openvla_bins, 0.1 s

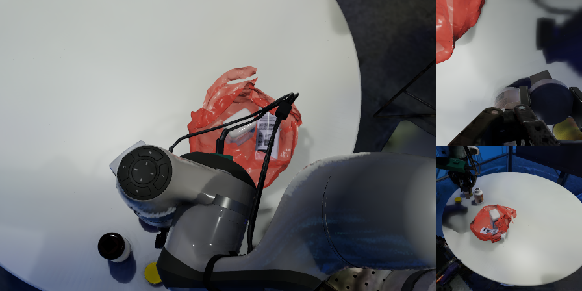R -81 122 1067, 2 26 96, -9 96 -26, 40. Camera 1184, 0 -25 -97

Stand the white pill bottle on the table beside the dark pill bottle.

129 132 138 128 131 141 0
